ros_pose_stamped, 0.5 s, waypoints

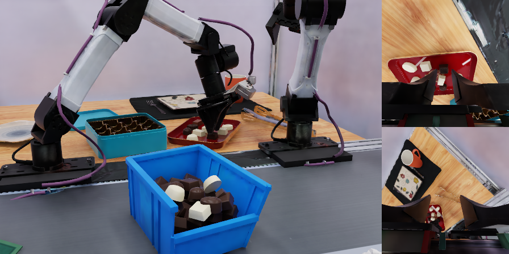R 266 -401 258, 56 -37 -74, -71 -67 -21, 84. L 148 -129 37, -24 -27 -93, -76 65 1, 41. Camera -860 203 354, 93 -24 -29, -25 -97 0
right_pose: {position: {x: 0.2662, y: -0.4006, z: 0.2578}, orientation: {x: 0.841, y: -0.402, z: 0.358, w: 0.047}}
right_gripper: {position: 0.0844}
left_pose: {position: {x: 0.1485, y: -0.1290, z: 0.0365}, orientation: {x: 0.410, y: -0.893, z: 0.072, w: 0.170}}
left_gripper: {position: 0.0410}

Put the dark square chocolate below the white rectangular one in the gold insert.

right_pose: {position: {x: 0.2663, y: -0.4006, z: 0.2579}, orientation: {x: 0.841, y: -0.402, z: 0.359, w: 0.047}}
left_pose: {position: {x: 0.1478, y: -0.1253, z: 0.0285}, orientation: {x: 0.412, y: -0.892, z: 0.070, w: 0.171}}
left_gripper: {position: 0.0419}
